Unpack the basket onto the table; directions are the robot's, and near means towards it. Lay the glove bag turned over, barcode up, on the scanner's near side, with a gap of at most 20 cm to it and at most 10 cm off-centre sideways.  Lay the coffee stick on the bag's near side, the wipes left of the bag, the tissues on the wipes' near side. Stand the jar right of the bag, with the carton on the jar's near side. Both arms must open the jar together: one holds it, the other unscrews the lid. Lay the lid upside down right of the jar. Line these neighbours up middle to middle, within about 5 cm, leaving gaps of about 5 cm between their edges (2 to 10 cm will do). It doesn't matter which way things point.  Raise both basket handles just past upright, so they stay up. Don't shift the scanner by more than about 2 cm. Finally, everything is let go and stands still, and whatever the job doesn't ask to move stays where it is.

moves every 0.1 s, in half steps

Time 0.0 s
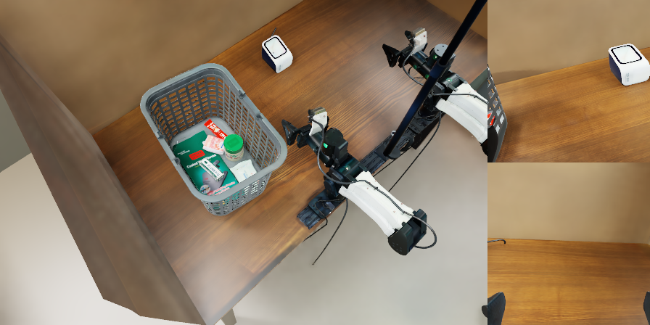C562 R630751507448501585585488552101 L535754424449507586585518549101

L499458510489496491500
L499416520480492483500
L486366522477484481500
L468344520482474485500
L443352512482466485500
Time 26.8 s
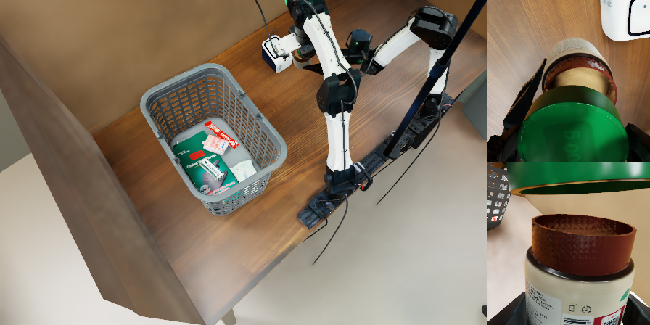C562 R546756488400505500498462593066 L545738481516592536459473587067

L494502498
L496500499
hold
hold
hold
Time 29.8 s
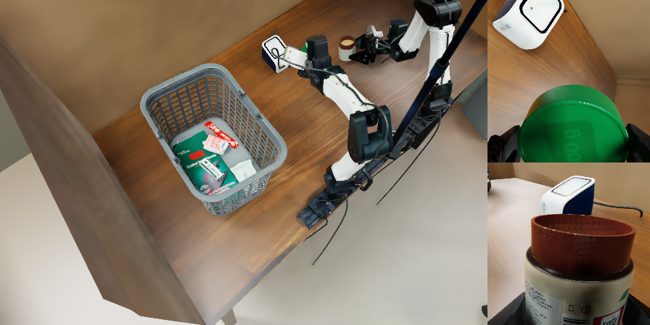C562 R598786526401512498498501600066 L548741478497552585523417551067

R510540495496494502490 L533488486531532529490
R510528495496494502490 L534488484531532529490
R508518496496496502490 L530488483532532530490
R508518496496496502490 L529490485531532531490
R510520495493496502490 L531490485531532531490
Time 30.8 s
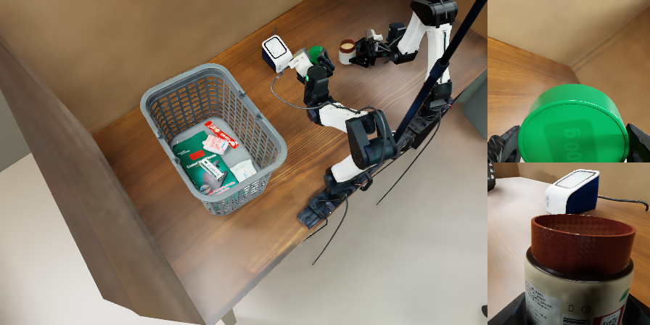C562 R599790525401511496496502600066 L554737474516505599568427493067

R501504498 L532518487524534531490
L534516487525534529490
L534514487527534530490
L534518484525532529490
L529518488512524520490
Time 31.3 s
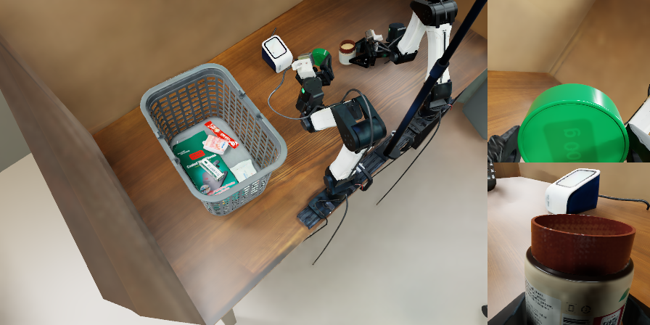C562 R599790525401511496496502600066 L557738472532489594578446468067

L522518492502518510490
L517506496500512506490
L513506498499508502490
L510504498499506502490
L508504499499506502490
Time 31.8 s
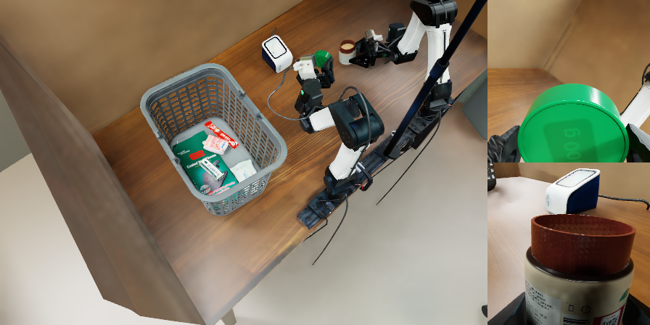C562 R599790525401511496496502600066 L559739471536489592578449463067

L506504500
L504504501
hold
hold
hold
hold
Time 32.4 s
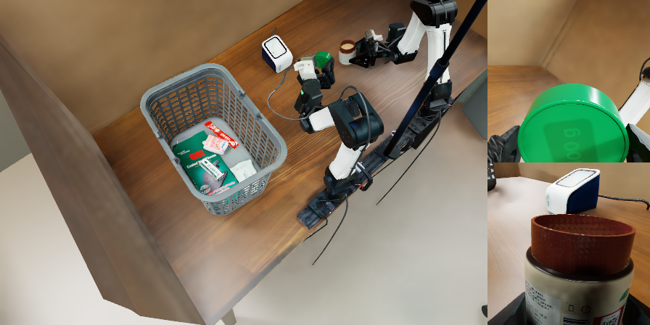C562 R599790525401511496496502600066 L559739471538489592577449462067

R500500500500500500535
R500500500500500500535
R500500500500500500527
hold
hold
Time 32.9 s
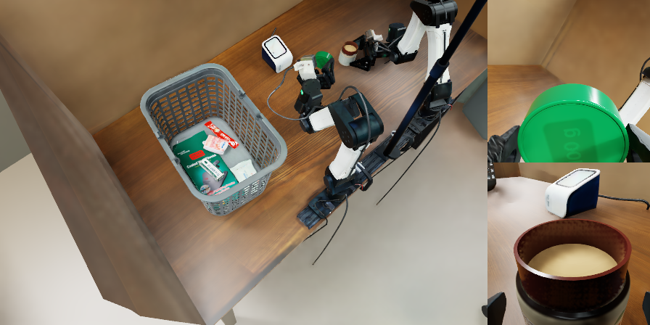C562 R599790525401511496496502600100 L559739471538490592577449462067

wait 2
R520484501
R538468501
R549430504509500502500
R547404503516498506500
R524378494516494503500
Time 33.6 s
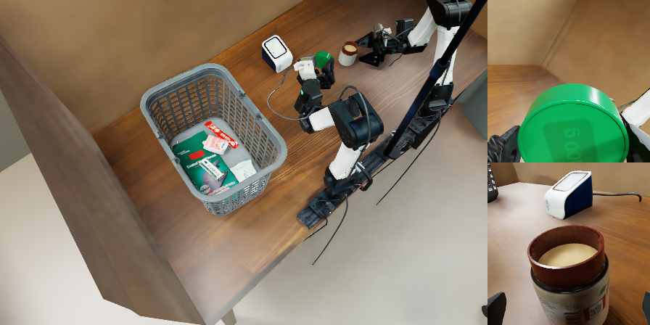C562 R606785525401513497499514599100 L559739471538490592577449462067

R502364486511494499500
R478376486505494494500
R466402484495494488500
R456440478479496482500
R454456477476498479500
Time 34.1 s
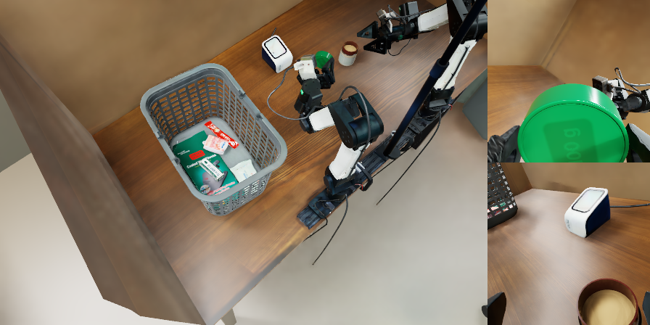C562 R605766520402518491496527596100 L559739471538489592577449462067

R456458478470500477500
R456458478465502476500
R454456480465502476500
R456456478462504476500
R456454478462504476500
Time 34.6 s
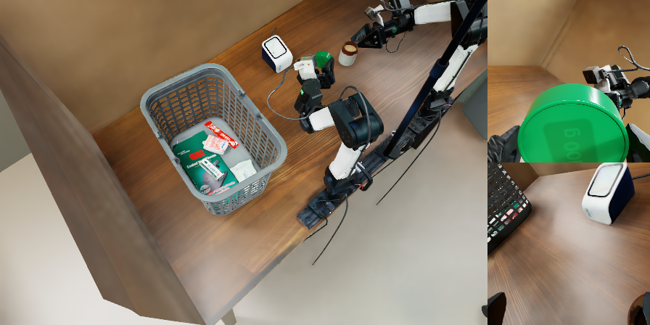C562 R597761513407531482501553585100 L559739471538489592577449462067

R455454475461504478500
R454454474461502478500
R455452473461502478500
R454452474461504478500
R455458473460504476500
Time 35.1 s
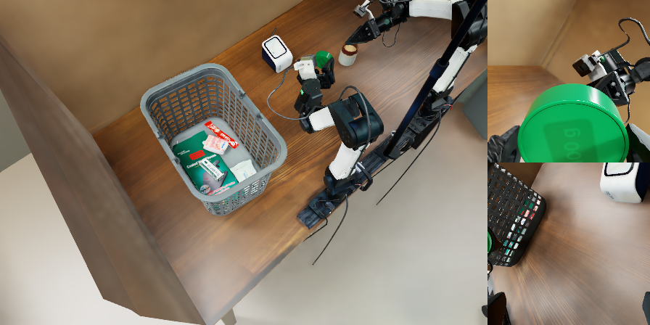C562 R588754506413539470512576564100 L559739471538489592577449462067

R455462470457504477495
R454466471455502475495
R454470471454502474500
R452472473454502474500
R452470470455504475500
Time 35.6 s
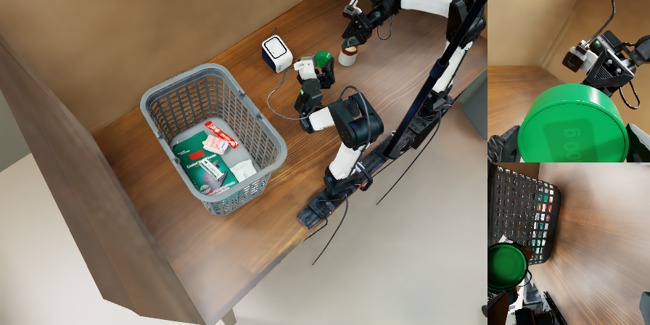C562 R580747499420542457526589539096 L559739471538489592577449462067

R452470470455504475500
R453468466453502476500
R453468466453502476500
R465476476466502484500
R467476477468502486500
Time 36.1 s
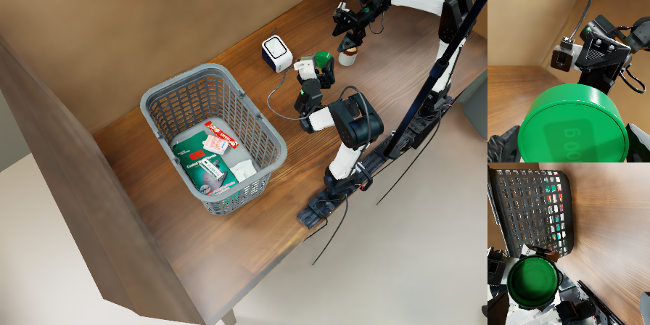C562 R573743494426542448540590515096 L559739471538489592577449462067

R468474476468500486500
R465474473469498487500
R473478480477498493500
R477480483480500493500
R480480483481500495500
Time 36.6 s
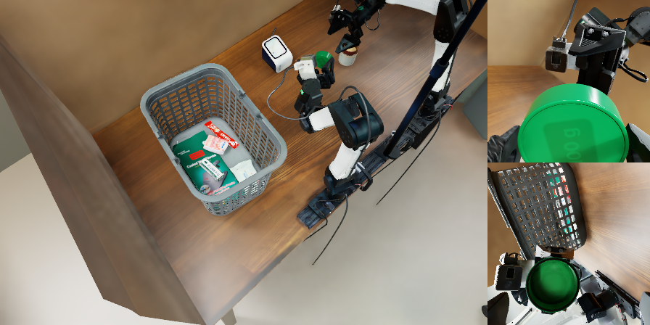C562 R569740491428539442547588501096 L559739471538489592577449462067

R477482481481498495500
R477482481481498495500
R477482481481498495500
R479482482482498493500
R482484485485498496500
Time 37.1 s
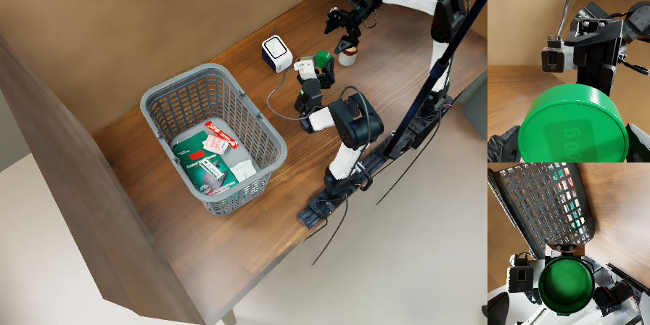C562 R567739489430536439551586493096 L559739471538489592577449462067

R483488489490498497500
R488490490493498499500
R489492491
R489492491
R489492491
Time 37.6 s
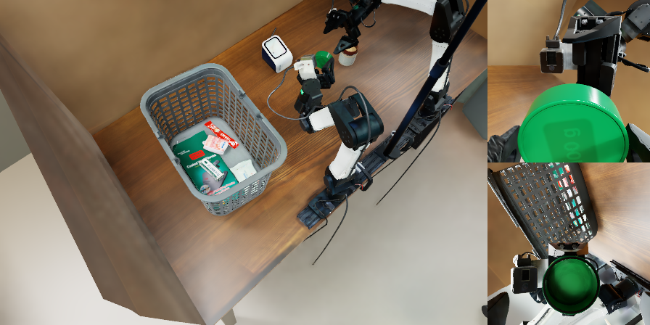C562 R566738488430535438552585490096 L559739471538489592577449462067

R492494494
R495496496
hold
hold
hold
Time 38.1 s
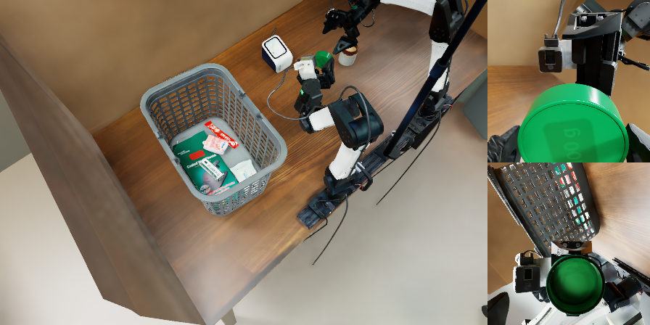C562 R565737488431534437552585489096 L559739471538489592577449462067

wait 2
R497502500 L509496523500500500506
R497504500 L516494543
R497506500 L516492540
R497506497 L510492537
R497506495 L507492535
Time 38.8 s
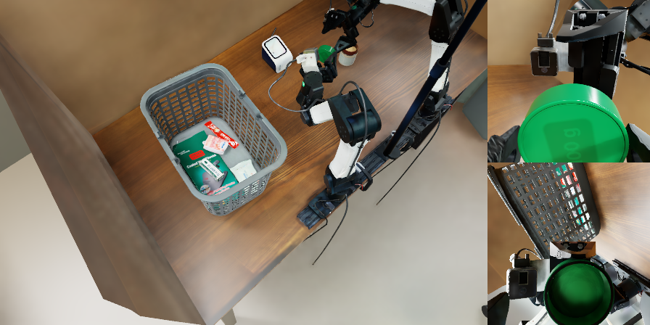C562 R564737488430534437551585490096 L563738478540490591576448461067

R498506493 L509494536
R501508493 L504496527
R502508491 L502498523
R503510490 L502498520
R505510488 L503498521
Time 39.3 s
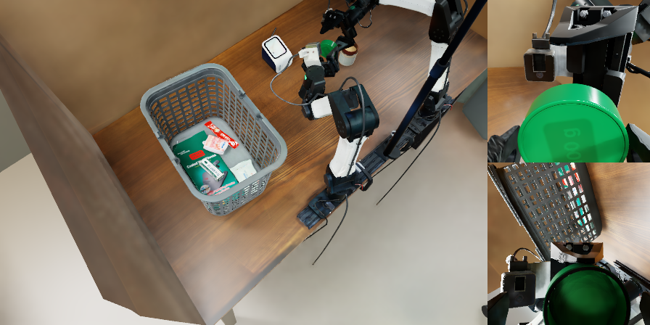C562 R563737487430534437550586490096 L564738483540490591576449461067

R507512488 L503496518
R507510488 L503498515
R507508485 L499498510
R507506482 L499500507
R510504482500502497495 L499500504
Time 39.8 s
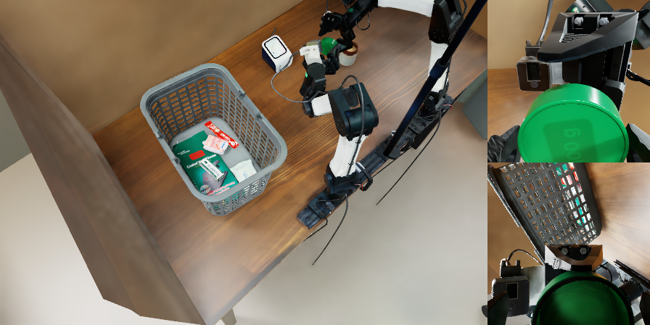C562 R562739486431533436551585489094 L565737485539490591577449461067

R512500486500502497495 L499500504
R515496489501502498492
R513492490503502500492
R513492490504502501492
R513492490504500501492
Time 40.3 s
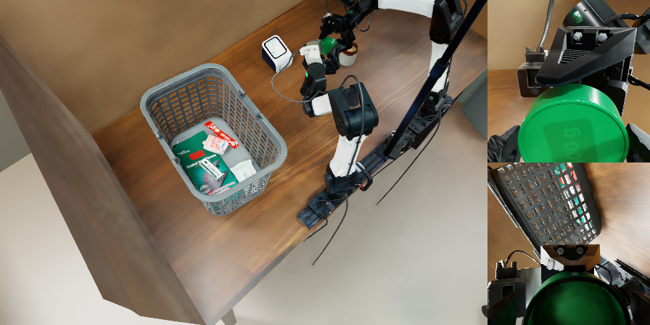C562 R562739485431533436552585488080 L565737485538490592577449462067

R511492493503500500492
R507498498503500500492
R504502498501500498492
R504500498501500498492
R503498500502500501492
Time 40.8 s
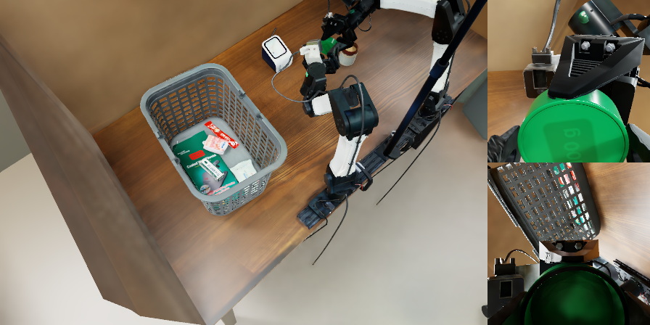C562 R563739484431535437552585489068 L565737485538490592577449462067

R501498498502500501492
R501498498500500500495
R501498498500500500495
R501498498499500502506
hold
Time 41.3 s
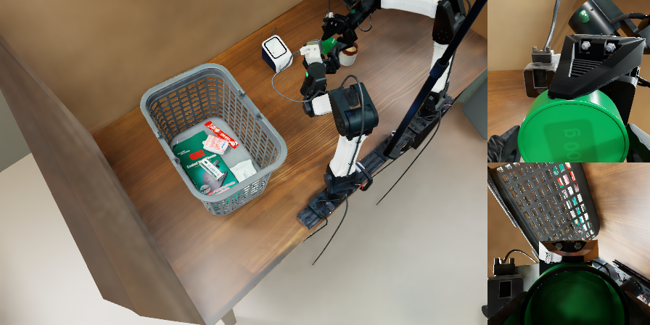C562 R563739484430535437552584489068 L565737485538490592577449462067

hold
hold
hold
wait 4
L498502499498500499525
L498502499498500499525
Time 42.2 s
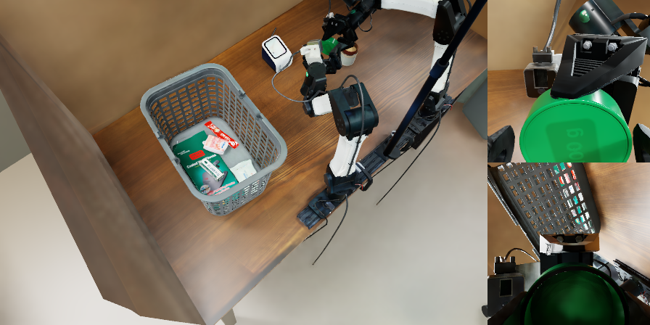C562 R563738484430534437552585489068 L565737485539490592577449462085

L500502500498500499513
R497502503
R497504503
R497504503
R499504504 L489502473
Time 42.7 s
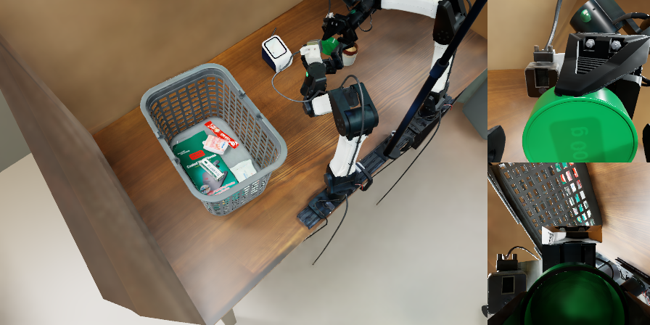C562 R563738484430533436551585488068 L565738485538490592577449462091

R499504504 L478506445
R499504504 L468504423494498500500
R499502504 L464484415495496503500
L477476434499498504500
R518518523514502493500 L475466445495494509500
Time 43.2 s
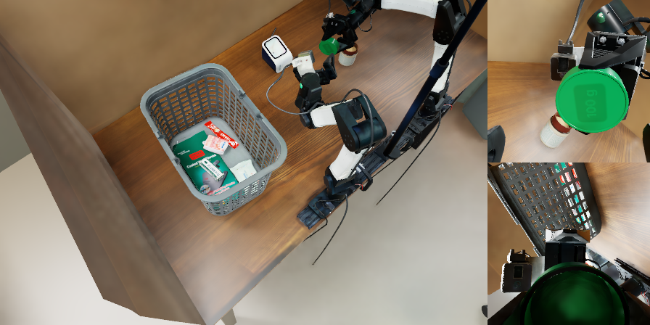C562 R564739484431534436553584488068 L556740474532497595578444472091

R536532541524504487500 L463468453484490510500
R536532551532502490500 L459454455490488515500
R535534567539502494500 L451426462499488523495
R538540566540502489500 L446420465498486524495
R541546566539502488500 L442418464496486523492
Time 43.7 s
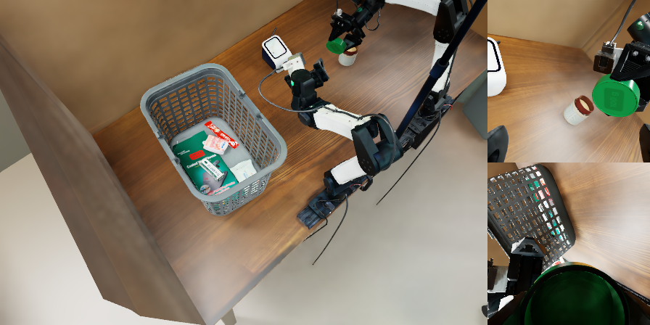C562 R572744491433550445561579499068 L546738465520518596580440494086

R542546565538500485500 L440414463497486526492
R544546563538500485500 L439414461497486526492
R545544564538500485500 L437414460497486526492
R534534550529500488500 L458428472502492523492
R539534546527500486500 L458430470501492524492
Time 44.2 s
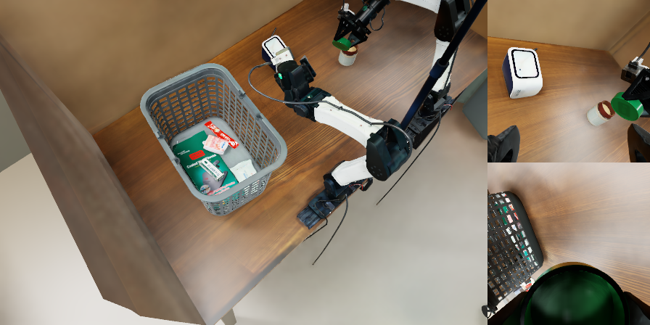C562 R579752501438566457568572513068 L533729458508530595583445510070

R542536546527500486500 L453434463496488520492
R551542554530502483500 L438424456493484523495
R543534539524502487500 L455434470498490521500
R545534540526502485500 L452442470496490520500
R548532543529502485500 L446454462491488516500
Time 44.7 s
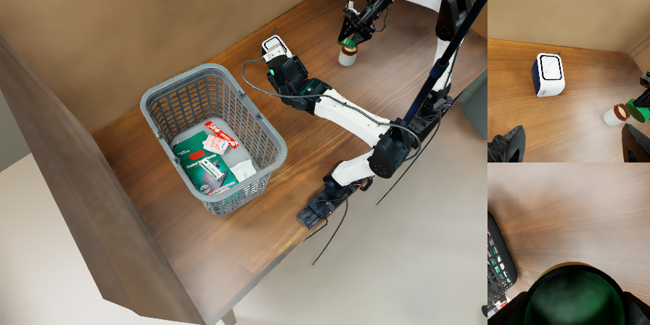C562 R586758508443576469574564522068 L523721450497539592583450523064

R556538552531502482500 L431450455489486517500
R546530539523502485500 L451454469493492518500
R547532540526500485500 L452456467495492519500
R549534544529500485500 L448462459490490515500
R557538551531502482500 L434458447487486515500
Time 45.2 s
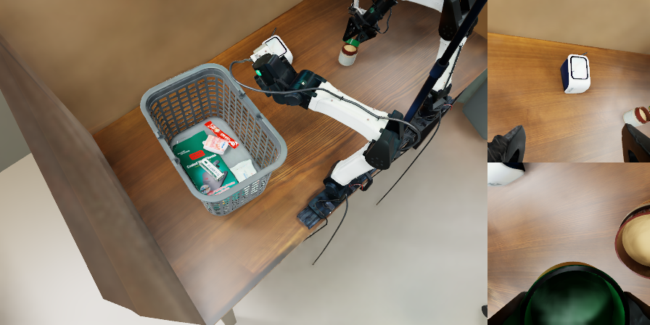C562 R593764517449585484579553531068 L512716441487548587581455537064

R547530537521502484500 L452464464491492516500
R549530538523502482500 L451470462491492516500
R552532544527502484500 L446476455488492514500
R560538550530502480500 L434476445486488514500
R550530537523502482500 L451480462490494515500
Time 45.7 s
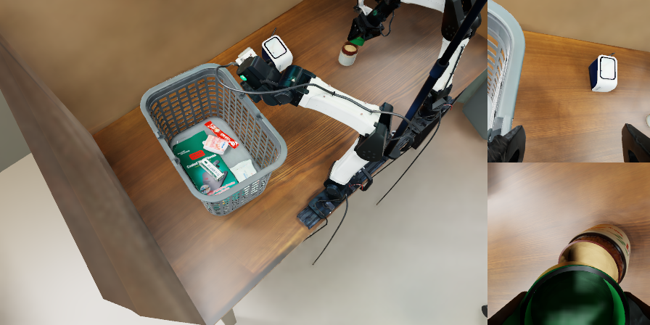C562 R601770525456590498584541536068 L500713431478556580578461549064

R550530537521502481500 L453486460490494515500
R553532542525502482500 L449492452488494511500
R561536549528504479500 L438494440485492511500
R553528534521502481500 L454494459490496512500
R553528534521502481500 L457498458488496511500
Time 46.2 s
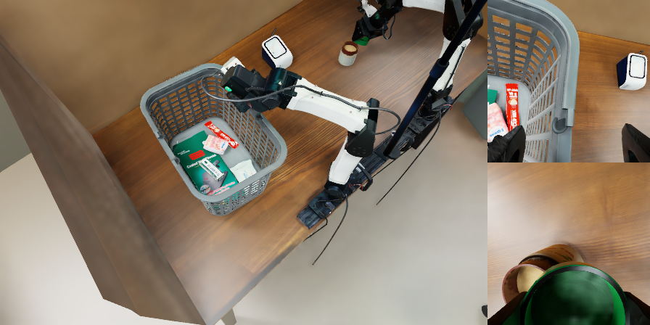C562 R607776532464592511587529539068 L491715422472563573575467557064

R555530541527502481500 L455502451485496508500
R564536549529504478500 L441508440484494507500
R554528532520504480500 L455506457488496508500
R555530531518504479500 L460514458485498508500
R556534539522504480500 L461520454484498507500
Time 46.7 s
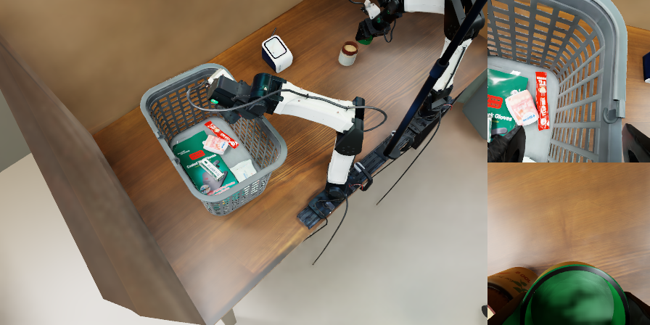C562 R614781540471591528590515542068 L481719412469571564572473564064

R563542543525504477500 L451530443481496504500
R555536528517504480500 L462522458485498506500
R545542515510502482500 L470530461483500504500
R535550511504502485500 L471538460481502504500
R533560510503502487500 L468552452477500502500
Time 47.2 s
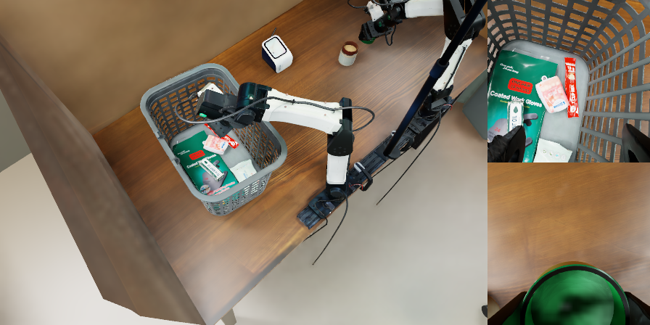C562 R619785546476588540591505542068 L475726404469577555570480569064

R530556505499502486500 L476544464482500500500
R529562496495502488500 L480554465481500497500
R525560495493502489500 L482564466480502496500
R524564494493502489500 L479582459477500493500
R524556494492502491500 L483564467481500495500
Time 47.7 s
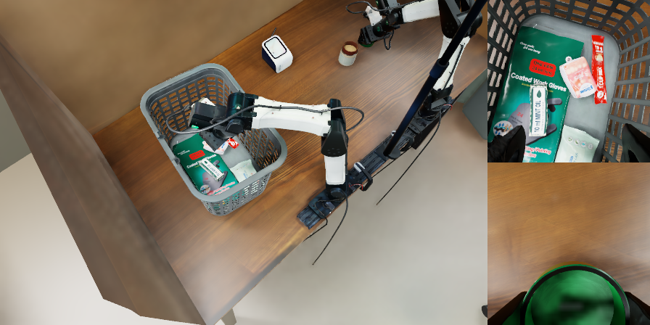C562 R620792547478588542591503542068 L471739396471586542569488572064

R522544492492502491500 L487564468481502495500
R521532494494502492500 L486570470478502495500
R519530496495502493500 L486580467478502492500
R519530496495502493500 L489568473481502492500
R521530494494502492500 L492558478482502493500
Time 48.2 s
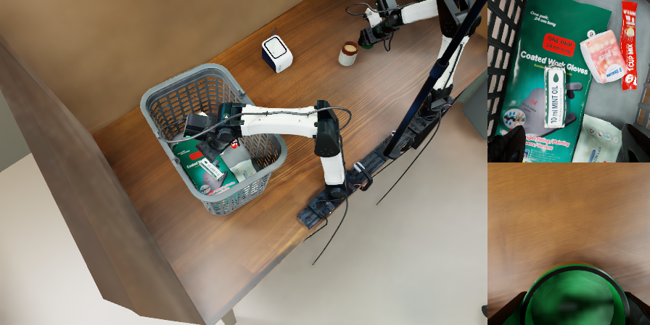C562 R621793547478588542591503542068 L468751392476592532569493572064

R518526494495502493500 L493550484485502496500
R511516496497500495500 L495548488485502496500
R507508498 L498546493488502495500
L498538493491502495500
L500532497493502496500
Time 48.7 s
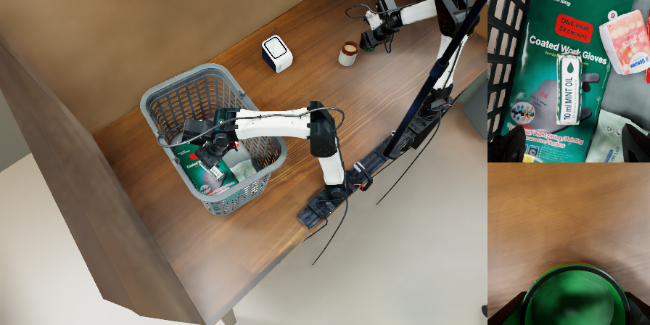C562 R623796546481590540591500541068 L467759388478595523568498574064

L498528499494502498500
L500528500495504496500
L502528501495504496500
L500528503495504496500
L502522504
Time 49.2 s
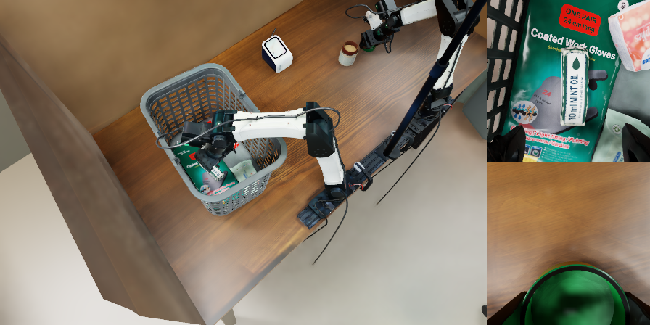C562 R623796546481590540591500541068 L467763387479596519568500573064

L502516504
L500512506
L502510507
L502510507
L502510507
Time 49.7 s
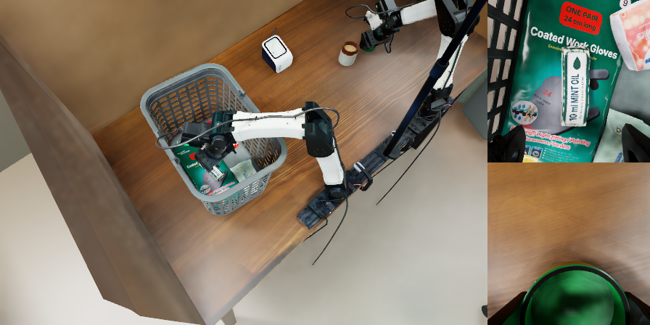C562 R623796546481590540591500541068 L467764387480596519568500573064

L500508506
L502506504
L500504503
hold
hold
hold
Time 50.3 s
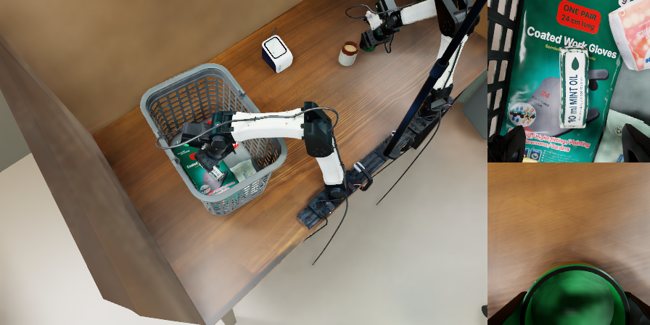C562 R623796546481590540591500541068 L467765387480596519569500572064

R499500502500500500533 L498528506
R499498502500500500533 L494554510
R499498502500500500517 L498574514
R497496503 L498580514
R497496503 L499568510
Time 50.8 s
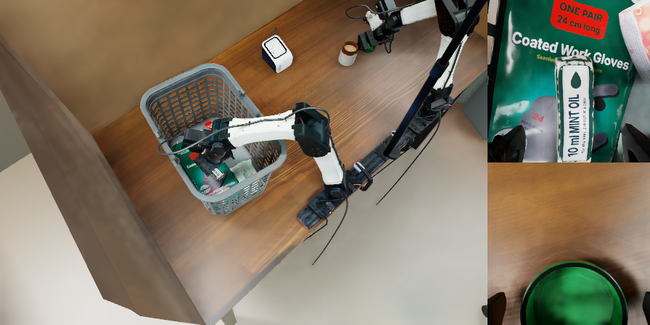C562 R623797546482590539591500541100 L465776389479596519570501571064

R497496503 L500554506
R501468496 L499542504
R505440491 L499536504
R516414490512506505500 L500524503
R524388499526508509500 L503510500
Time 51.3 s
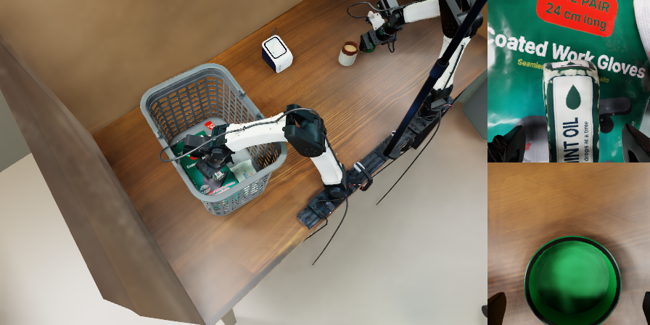C562 R625791543483591538591500541100 L465786391480596519571500571064

R531400495526510509500 L500500500
R552432473522514505500 L500498500501496498494
R563452462517518504500 L500498500501496498494
R569450461522520505500 L500498500501496498488
R548456477519516505500 L497498500501496498488
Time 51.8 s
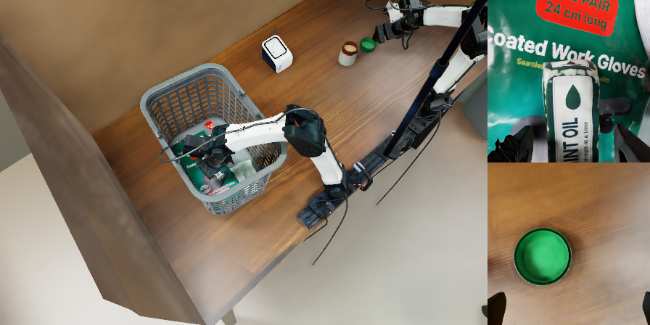C562 R635777539483583553595499533100 L465786391481596519570500571050

R548458477520516507500 L500494500501496498488
R554460473520518507500 L500488500500498500488
R565452466525520508500 L497480500502500501488
R545458478520516507500 L494480500500500503488
R559452471523518507500 L493456502500500506488
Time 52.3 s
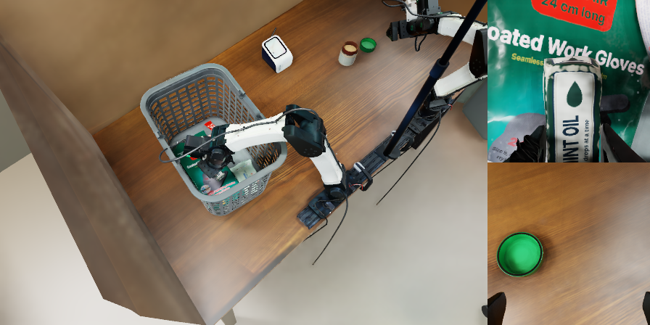C562 R646768535486575565597498522100 L466786390483597519569498572035

R578446461526522509500 L495432503500500506488
R561456465522518508500 L493404505501502511494
R524480478512506505500 L489384507503504518494
R497510485 L489382507502504523494
R496518486 L488384508502506525504
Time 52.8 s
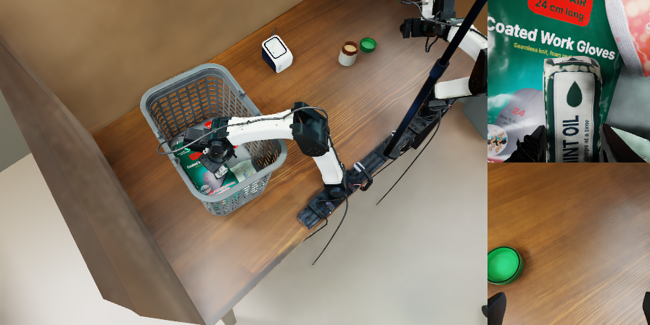C562 R655760532492566575599499512100 L469778391486597519569496572035

R498514487 L492398509502506523500
R496514489 L494410508500506521500
R496506492 L495418506500506521500
R498500496 L493422505502506520500
L495426503500506518500
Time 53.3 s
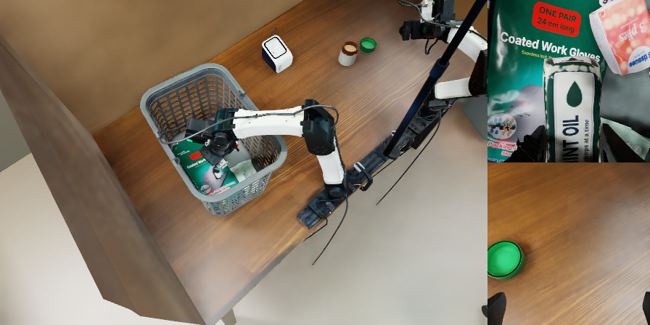C562 R655761531491567574599500513100 L469768392482596519571499571035

L493430502500506518500
L495432503500506518500
L496432502500506518500
L496430502499506520500
L494436500500506518500
